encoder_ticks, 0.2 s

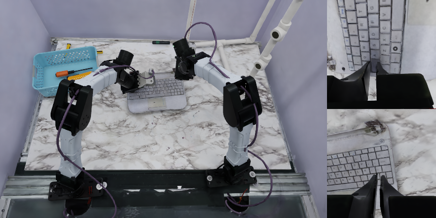R joints 22 112 88 -33 12 27, 445 -142 100, 56 1 -83, -12 -99 -9, 7. L joints -26 121 89 -33 19 60, 426 73 43, 22 -47 -86, -97 -5 -22, 12. Camera -190 24 964, 48 -8 -87, -9 -100 4
2295,3320,3049,1671,2184,2354,7,1753,3419,3061,1676,2269,2729,12

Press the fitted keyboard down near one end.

2300,3354,3076,1640,2201,2347,6,1754,3424,3053,1696,2277,2732,12
